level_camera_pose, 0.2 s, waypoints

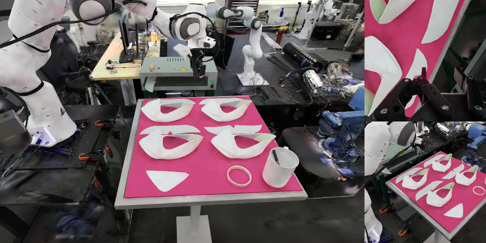R 80 489 977, 6 100 -1, -38 3 93, 55. Camera 632, 0 63 78, 100 0 0
R520622494506600499462503593055

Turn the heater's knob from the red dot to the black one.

R510620498505600500447503585051
